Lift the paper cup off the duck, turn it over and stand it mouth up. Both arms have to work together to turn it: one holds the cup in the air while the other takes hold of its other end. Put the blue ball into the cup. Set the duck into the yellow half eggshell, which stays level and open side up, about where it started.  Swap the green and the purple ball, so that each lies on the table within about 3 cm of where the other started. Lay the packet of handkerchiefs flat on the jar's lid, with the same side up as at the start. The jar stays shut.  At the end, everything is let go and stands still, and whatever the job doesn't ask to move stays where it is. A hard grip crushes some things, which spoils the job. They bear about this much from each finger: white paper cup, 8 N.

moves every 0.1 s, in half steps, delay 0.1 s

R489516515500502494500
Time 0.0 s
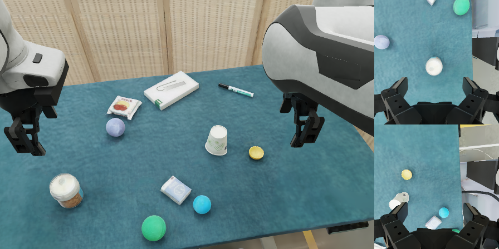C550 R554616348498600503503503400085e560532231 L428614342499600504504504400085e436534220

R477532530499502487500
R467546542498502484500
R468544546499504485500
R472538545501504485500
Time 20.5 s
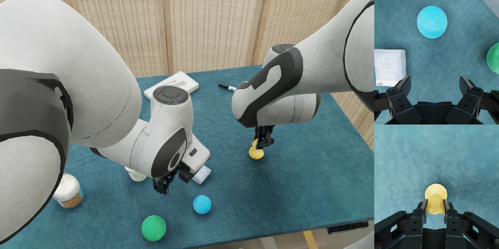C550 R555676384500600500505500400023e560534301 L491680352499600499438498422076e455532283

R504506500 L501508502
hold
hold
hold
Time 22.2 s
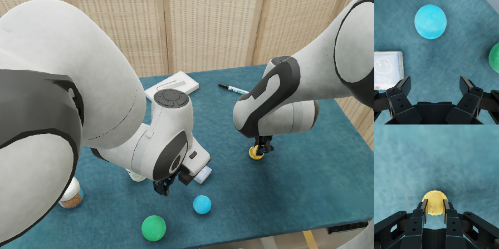C550 R556684384500600501506501400023e561537307 L491681352499600499436498423076e456533284

R497506503
hold
hold
R500500500500500500520
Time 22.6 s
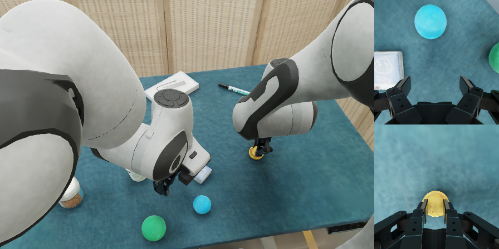C550 R556685384499600501506501400023e561538308 L491681352499600499436498423076e456533284

R500500500500500500520
R500500500500500500520
R500500500500500500512
R500474500
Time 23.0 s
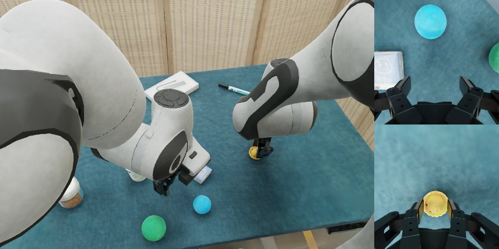C550 R556685384500600501506501400040e561537307 L491681352499600499436498423076e456533284

R502450499
R514432497 L517496517
R526438495 L532492533502502499500
R539456496 L542490542
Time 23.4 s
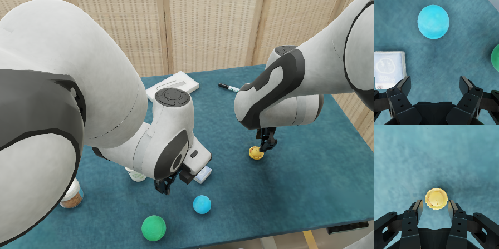C550 R559674384500600501506501400042e561533300 L494681355499600500436500423076e457534285

R542464497 L536490538
R539470496 L531488535
R539470496 L530488534
R535474495 L528494528498502501500
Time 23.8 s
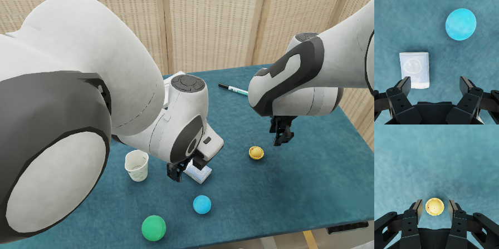C550 R567668384500600501506501400042e562531294 L501679362499600500436500424076e461536288

R529478498 L524498523
R516488498 L515498516
R513490499 L511500513
R513490499 L511502511
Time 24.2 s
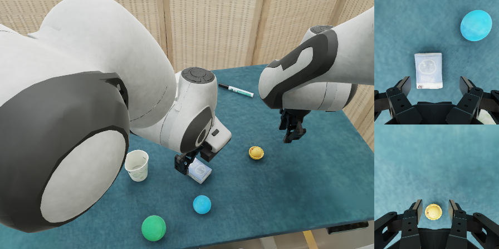C550 R572664383500600501506501400042e562529291 L505678367499600500435499424076e463538290

R515486501 L513504512
R511490500 L508502510
R506494500 L504504505
R508492499 L503508503
